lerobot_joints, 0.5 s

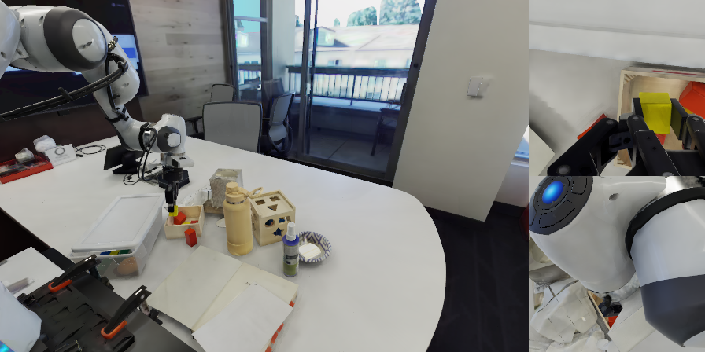R joints 16 50 2 -98 1 132 67, 549 187 112, -28 -3 -96, 76 61 -24, 31. Camera 16 -546 658, 77 46 -45, 50 -86 -2
{"j1.pos": 15.7, "j2.pos": 49.9, "j3.pos": 1.9, "j4.pos": -98.3, "j5.pos": 1.2, "j6.pos": 132.3, "j7.pos": 67.2, "grip.pos": 35}

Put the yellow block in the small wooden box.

{"j1.pos": 14.2, "j2.pos": 54.4, "j3.pos": 3.0, "j4.pos": -95.9, "j5.pos": 2.0, "j6.pos": 134.0, "j7.pos": 66.0, "grip.pos": 0}
